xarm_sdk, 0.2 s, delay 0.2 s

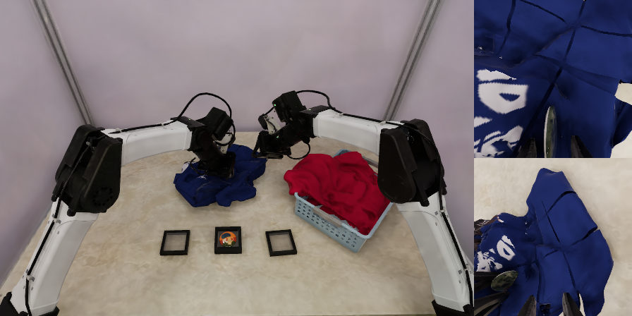R 495 -53 102, 36 55 -76, 36 -83 -43, 22. L 450 45 65, 35 -32 -88, -38 -91 18, 27. Camera -174 15 648, 77 0 -64, 0 -100 0
right.set_servo_cartesian([494.8, -52.7, 102.4, -150.2, -29.5, 7.7])
right.set_gripper_position(204)
left.set_servo_cartesian([450.1, 44.9, 64.9, 168.4, -25.9, -17.5])
left.set_gripper_position(249)

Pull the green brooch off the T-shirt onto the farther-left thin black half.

right.set_servo_cartesian([495.1, -52.6, 103.4, -150.1, -29.6, 7.7])
right.set_gripper_position(575)
left.set_servo_cartesian([450.1, 44.9, 64.9, 168.3, -25.9, -17.5])
left.set_gripper_position(0)
